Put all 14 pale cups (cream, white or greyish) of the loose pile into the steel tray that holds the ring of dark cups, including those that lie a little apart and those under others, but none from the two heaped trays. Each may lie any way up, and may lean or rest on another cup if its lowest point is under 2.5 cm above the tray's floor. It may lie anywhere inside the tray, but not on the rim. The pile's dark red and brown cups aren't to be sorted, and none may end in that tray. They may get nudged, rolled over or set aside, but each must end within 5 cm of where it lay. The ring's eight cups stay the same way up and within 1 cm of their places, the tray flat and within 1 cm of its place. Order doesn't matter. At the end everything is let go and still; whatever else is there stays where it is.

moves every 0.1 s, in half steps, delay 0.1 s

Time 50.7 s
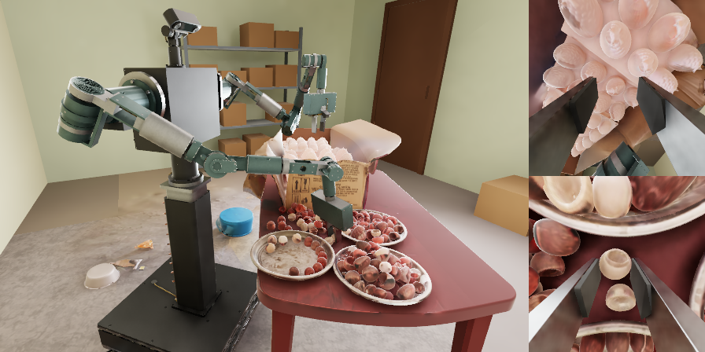C520 R563637477519598510550500413030e468556444 L560562576500600500417500444040e538553626

R500500500500500500493
R500500500500500500495
R500500500500500500495
R500500500500500500507
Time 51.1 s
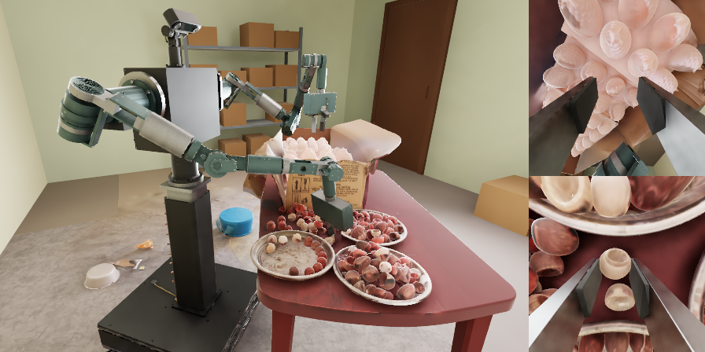C520 R563637477519598510550500413029e468555444 L560562576500600500417500444040e538553626

hold
R497486499
R494472496
R491448493
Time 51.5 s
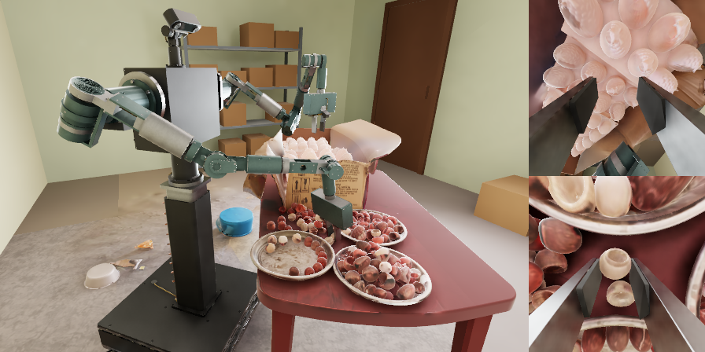C520 R562634477519598510550499414029e467557443 L560562576500600500417500444040e538553626

R488428490
R473426484500504500500
R456434478500508500500
R425462470501516502500e463556435
